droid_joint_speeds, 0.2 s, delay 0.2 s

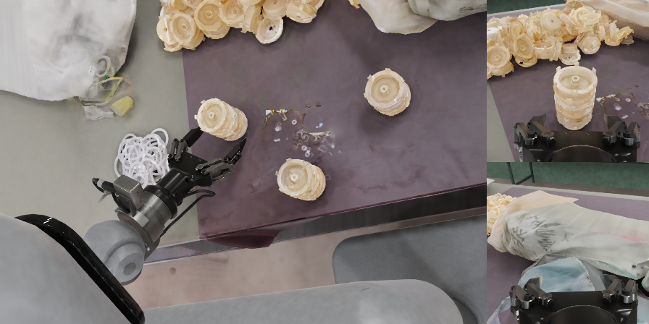R joints -132 53 109 122 50 -34 -52, 293 -454 224, 75 29 -59, 35 -94 -2, 88. L joints 132 1 -51 -123 -64 -8 -9, 392 232 26, 69 -45 -57, -55 -84 1, 88. Camera 79 -221 848, 26 44 -86, -12 -87 -48

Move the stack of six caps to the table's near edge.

[0.00, 0.00, 0.00, 0.00, 0.00, 0.00, 0.00, 0.00, 0.06, 0.14, 0.00, 0.03, -0.07, -0.10, -0.07, 0.00]
